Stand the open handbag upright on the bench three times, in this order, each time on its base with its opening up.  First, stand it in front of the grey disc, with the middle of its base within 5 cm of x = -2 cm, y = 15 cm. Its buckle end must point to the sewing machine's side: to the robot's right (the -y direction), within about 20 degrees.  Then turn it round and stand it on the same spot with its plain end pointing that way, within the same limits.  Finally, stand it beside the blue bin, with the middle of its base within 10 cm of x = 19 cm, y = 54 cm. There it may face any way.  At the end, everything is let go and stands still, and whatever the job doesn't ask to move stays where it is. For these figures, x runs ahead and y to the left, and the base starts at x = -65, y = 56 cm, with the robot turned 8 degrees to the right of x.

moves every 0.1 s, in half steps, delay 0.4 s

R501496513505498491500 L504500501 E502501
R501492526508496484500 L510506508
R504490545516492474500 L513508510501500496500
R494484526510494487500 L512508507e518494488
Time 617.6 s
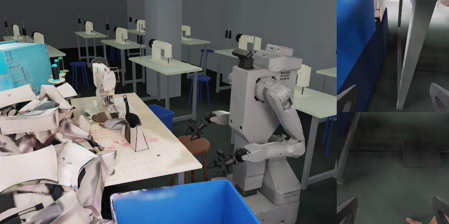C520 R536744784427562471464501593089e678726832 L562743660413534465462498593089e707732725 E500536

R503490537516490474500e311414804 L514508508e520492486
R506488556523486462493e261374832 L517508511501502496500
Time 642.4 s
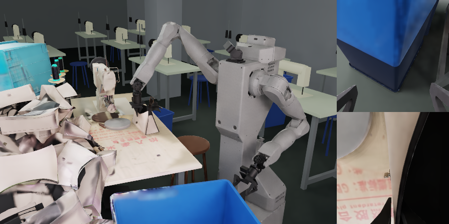C520 R447693762500600499596500529009e503555803 L598752624437554444433501575089e708696728 E454548

R500506504500498500508
R502504502
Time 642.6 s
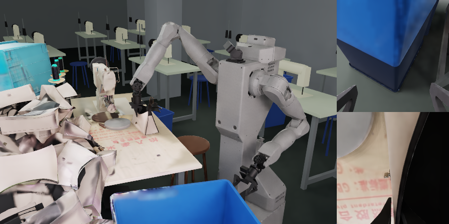C520 R447694762500600499595501530012e502555802 L598752624437554444433501575089e708696728 E454548

R504506502
R502504502
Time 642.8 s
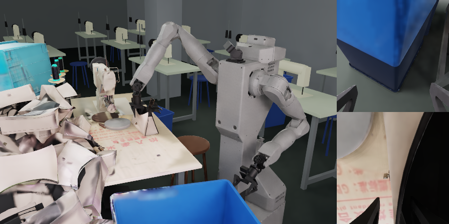C520 R447694762500600499596501530040e502554801 L598752624437554444433501575089e708696728 E454548

hold
hold
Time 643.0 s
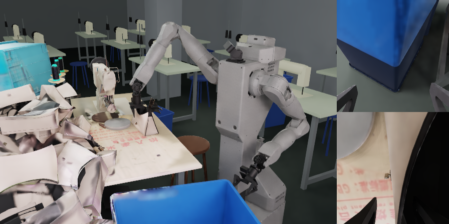C520 R446694762499600499595501530043e502554801 L598752624437554444433501575089e708696728 E454548

hold
hold
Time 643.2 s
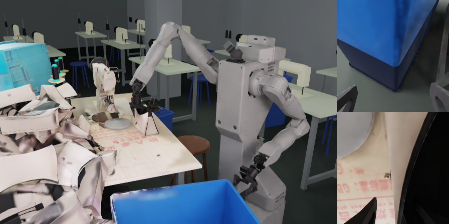C520 R447694762500600499595501530043e502554801 L598752624437554444433501575089e708696728 E454548

R500502500500500500460
R500502500500500500460
R500504502500500500471
R500502500500500500491
R502502500500500500492
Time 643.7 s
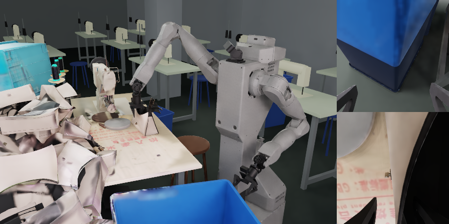C520 R446694762500600498595501530036e502554801 L598752624437554444433501575089e708696728 E454548

R500502500500500500492
R500484500
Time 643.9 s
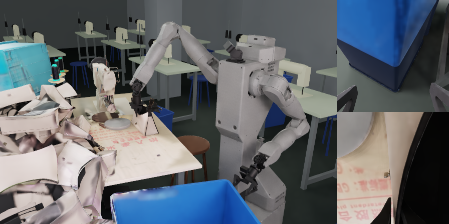C520 R447694762500600499595501530009e502554801 L598752624437554444433501575089e708696728 E454548

R500466500
R498446502
R496430498
R494452494e525466484
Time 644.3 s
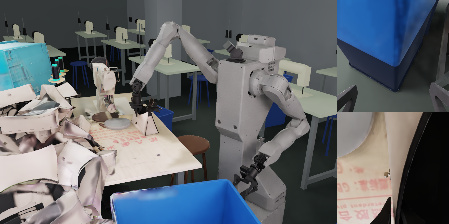C520 R447694762500600499595501530009e502554801 L598752624437554444433501575089e708696728 E454548

R496480494e511482483
hold
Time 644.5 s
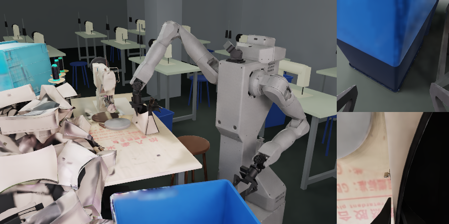C520 R448691763501600499595500530009e504552801 L598752624437554444433501575089e708696728 E454548

hold
hold
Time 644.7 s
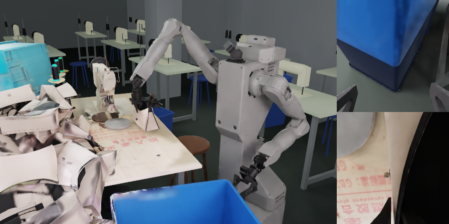C520 R447685763500600499595500530009e507548800 L598752624437554444433501575089e708696728 E454548

hold
hold
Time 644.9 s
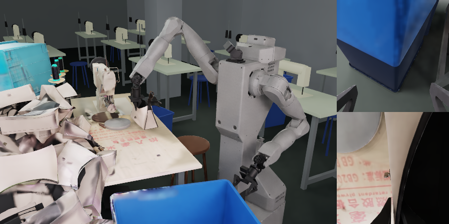C520 R446682762498600499595502531009e508546799 L598752624437554444433501575089e708696728 E454548

hold
hold
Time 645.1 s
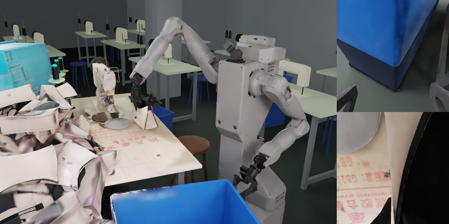C520 R446683762499600499595501531009e508546798 L598752624437554444433501575089e708696728 E454548

R498500470500502500492
R498500440
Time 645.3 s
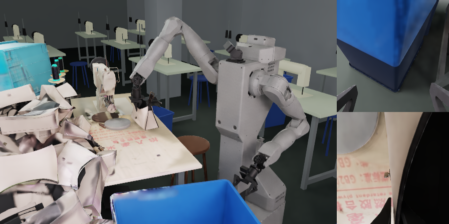C520 R447683762499600499595501531009e508546798 L598752624437554444433501575089e708696728 E454548

R499500450
R497504458502504500492
R495504450504506500492
R493500426500504502492e481502449
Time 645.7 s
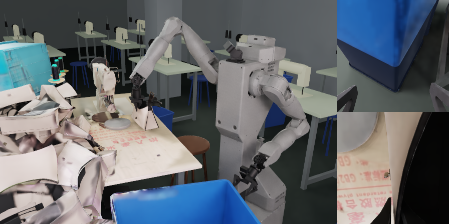C520 R447683759500600498595501530009e507547798 L598752624437554444434501575089e708696728 E454548

R497500448e489496459
R497502458
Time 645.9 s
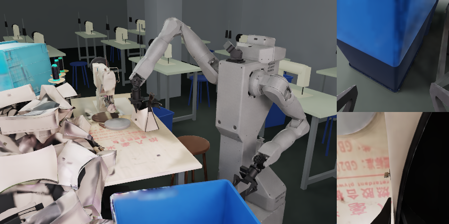C520 R447683753500600498596501530009e506548796 L598752624437554444434501575089e708696727 E454548

R494502444502502500492
R493502426500504500492
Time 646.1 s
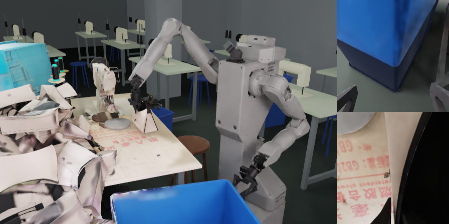C520 R447683747500600498596500527009e504548793 L598752624437554444434501575089e708696727 E454548

R497500450
R497504458
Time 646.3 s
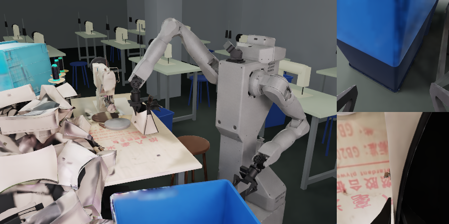C520 R447683742500600498596500527009e503548788 L598752624437554444434501575089e708696727 E454548

R496504446504504502492
R495500424
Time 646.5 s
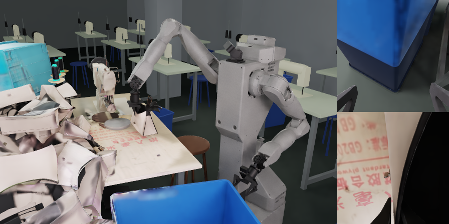C520 R446683736500600497597501526009e501548786 L598752624437554444434501575089e708696727 E454548

R496500446
R495504456502504502492
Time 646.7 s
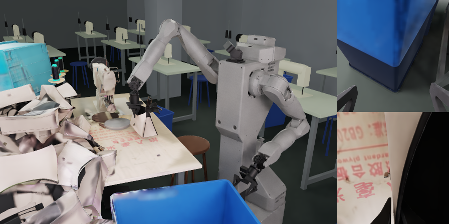C520 R447683730500600498597500525009e500549782 L598752624437554444434501575089e708696727 E454548

R492502444502506502492
R493502424
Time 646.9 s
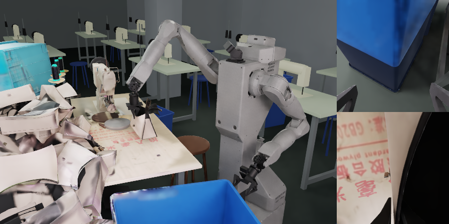C520 R446683724500600498597500524009e498550779 L598752624437554444434501575089e708696727 E454548

R496502446500500502492
R497504454502504500492
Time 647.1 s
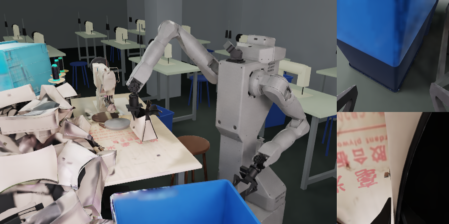C520 R447683718500600498597500524009e497551774 L598752624437554444434501575089e708696727 E454548

R494502444e495508448
R491500424500504502492e496510438
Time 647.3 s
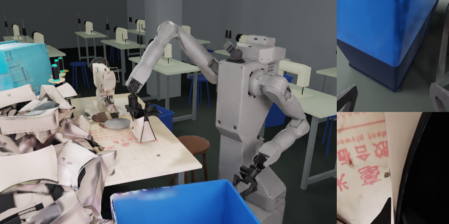C520 R446683713500600498598501521009e496551771 L598752624437554444434501575089e708696728 E454548

R498500446
R501502450
